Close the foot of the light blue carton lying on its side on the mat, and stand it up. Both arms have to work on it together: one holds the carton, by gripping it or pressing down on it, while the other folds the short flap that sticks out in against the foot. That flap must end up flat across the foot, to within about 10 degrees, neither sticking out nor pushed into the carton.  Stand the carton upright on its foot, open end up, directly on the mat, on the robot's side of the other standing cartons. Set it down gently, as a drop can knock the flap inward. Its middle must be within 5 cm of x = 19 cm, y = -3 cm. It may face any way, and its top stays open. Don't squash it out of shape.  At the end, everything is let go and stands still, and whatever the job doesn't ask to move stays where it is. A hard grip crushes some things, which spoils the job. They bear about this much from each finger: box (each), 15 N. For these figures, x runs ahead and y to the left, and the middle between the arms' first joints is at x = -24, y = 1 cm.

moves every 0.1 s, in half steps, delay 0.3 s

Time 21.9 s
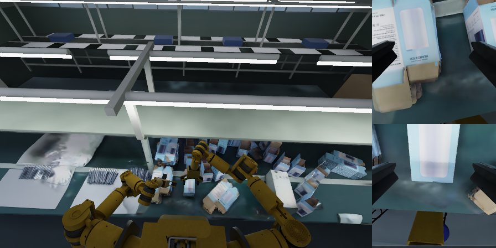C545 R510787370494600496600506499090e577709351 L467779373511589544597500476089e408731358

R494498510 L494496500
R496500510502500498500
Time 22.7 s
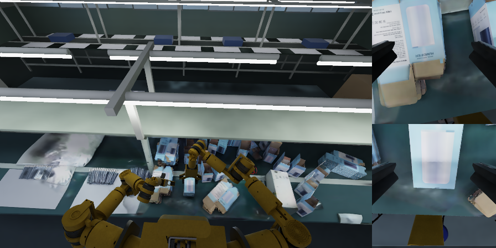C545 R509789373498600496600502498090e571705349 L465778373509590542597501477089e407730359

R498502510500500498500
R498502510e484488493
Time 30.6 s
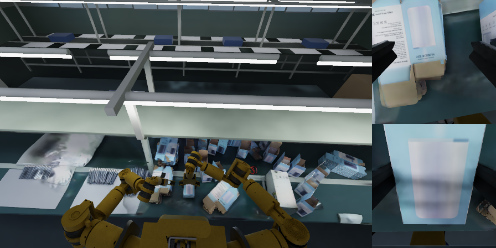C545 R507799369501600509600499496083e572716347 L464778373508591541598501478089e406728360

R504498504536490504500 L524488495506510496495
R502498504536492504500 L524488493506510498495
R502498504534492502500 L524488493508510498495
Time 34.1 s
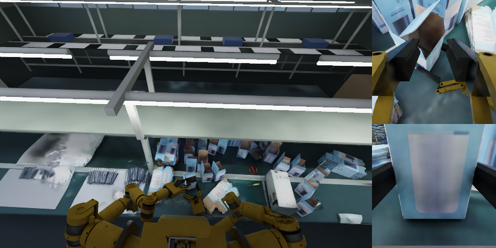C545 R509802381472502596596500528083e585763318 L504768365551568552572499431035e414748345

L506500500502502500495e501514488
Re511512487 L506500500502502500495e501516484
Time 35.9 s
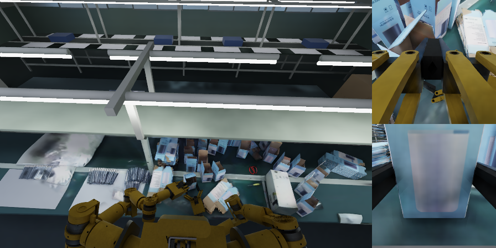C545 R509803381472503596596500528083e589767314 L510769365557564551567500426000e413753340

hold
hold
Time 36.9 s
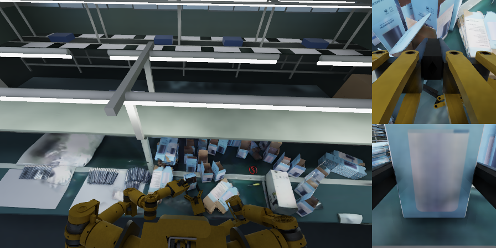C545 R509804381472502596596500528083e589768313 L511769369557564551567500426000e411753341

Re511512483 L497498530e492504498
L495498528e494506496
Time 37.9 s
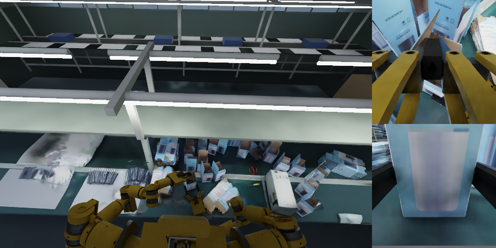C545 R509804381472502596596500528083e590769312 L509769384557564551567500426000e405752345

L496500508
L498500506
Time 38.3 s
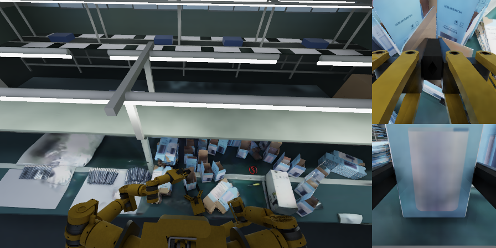C545 R509804381472503596596500528083e592770310 L508769388556565552567501426000e404752345

R498498502502500500514 L500496490
R498498502502500500508 L499492478
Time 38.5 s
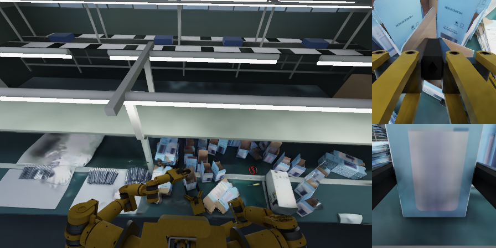C545 R510804381472503596596500528083e592770310 L508769388556564552567501426000e404752345

R496496500502498500506 L497488474
R498496500 L495488476
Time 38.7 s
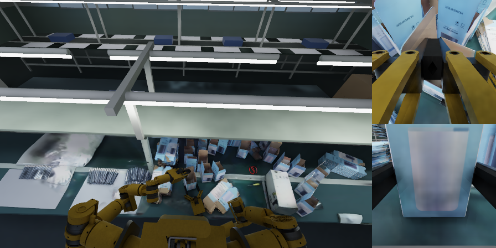C545 R510804381472503596596500528084e592770310 L507768388556564552567501426000e404752345

R504492492 L493486478e515508487
R505484482 L491484478e517508487
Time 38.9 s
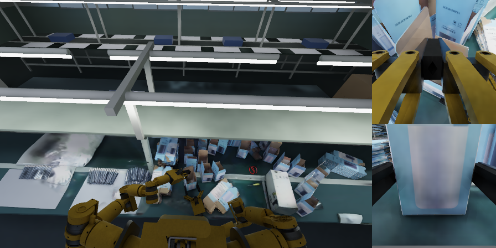C545 R510805381472503596596500528089e592770310 L507767386556564552567501426000e405752345

R505484480 L493484474
R503484480e513508487 L493484478
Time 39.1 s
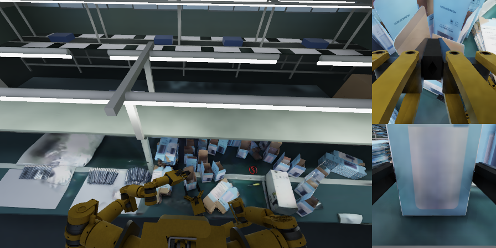C545 R510804380472503596596500528089e592770310 L506766383556564552567501426000e406753344

R503484480e513508485 L491484482
R509488478 L487484483
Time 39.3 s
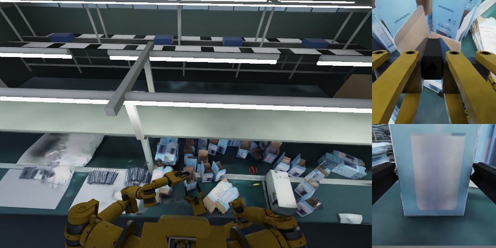C545 R510803379472503596596500528089e593771309 L505765381556565552567501426000e408753343

R507484478 L487482483
R505482478 L487480483
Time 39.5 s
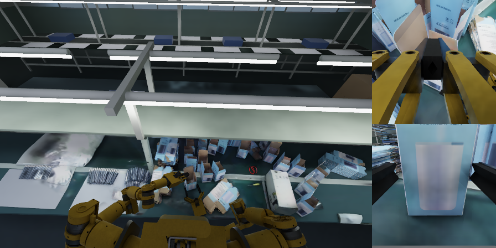C545 R511801376472503596596500529089e595771308 L504763379556565552567501426000e409753343

R505484478 L489480482
R503486480 L489482484
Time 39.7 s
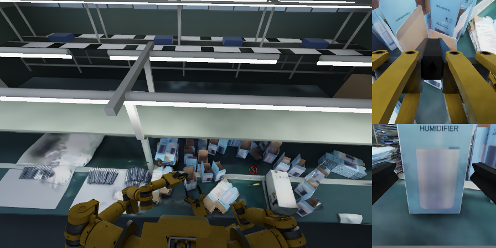C545 R512799374472503596596500528089e596772308 L502761377556565552567501426000e410752343

R501490488 L496490492
R500494494 L507500488
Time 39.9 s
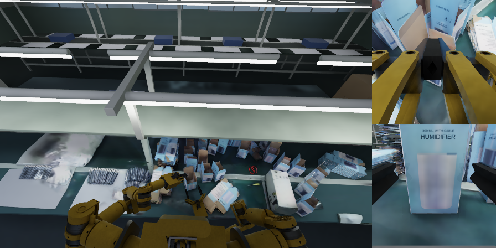C545 R513797372472503596596500528089e596772307 L500759375556565552567501426000e412753342

hold
hold
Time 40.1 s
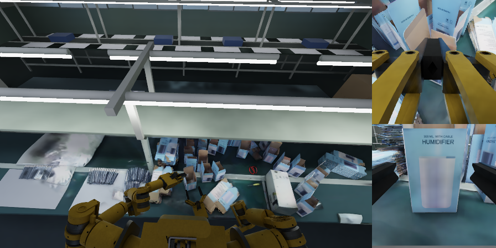C545 R513796370472503596596500528089e596772307 L499758374556564552567501426000e414754340

hold
hold
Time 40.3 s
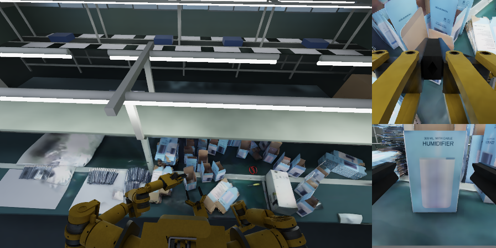C545 R513796370472503596596500528089e597772307 L500758374556564552567501426000e415754339

hold
hold
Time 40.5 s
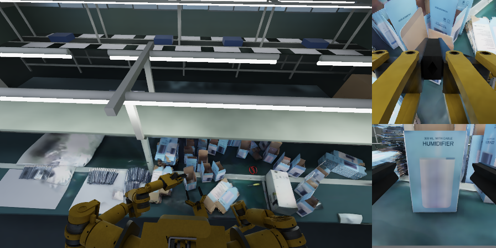C545 R513796370472503596596500528089e597772307 L500758374556564552567501426000e415754339

hold
hold
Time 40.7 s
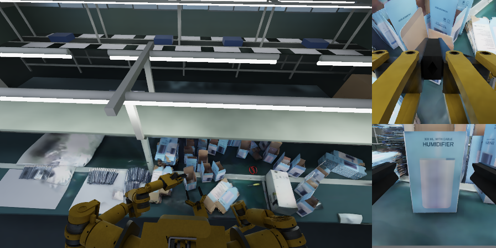C545 R513796370472502596596500528089e597772307 L500758374556564552567501426000e415754339

hold
hold
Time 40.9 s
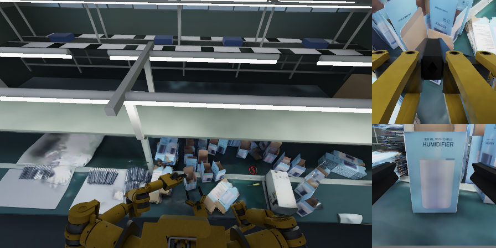C545 R513796370472502596596500528089e597772307 L500758374556564552567501426000e415754339

hold
hold
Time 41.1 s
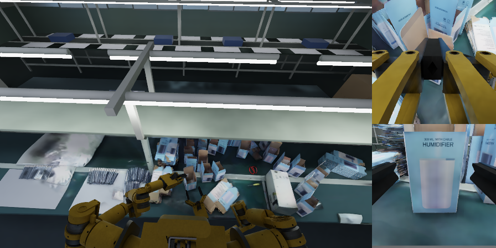C545 R513796370472502596596500528089e597772307 L500758374556564552567501426000e415754339

hold
hold
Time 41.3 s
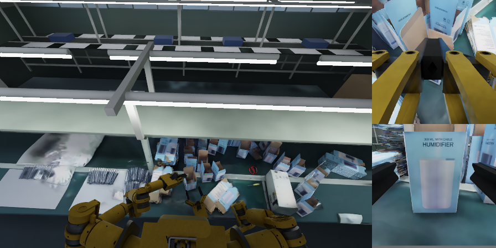C545 R513796370472502596596500528089e597772307 L500758374556564552567501426000e415754339

hold
hold
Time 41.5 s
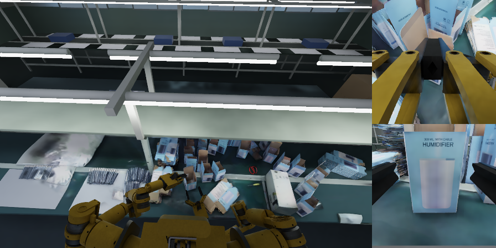C545 R513796370472502596596500528089e597772307 L500758374556564552567501426000e415754339

done
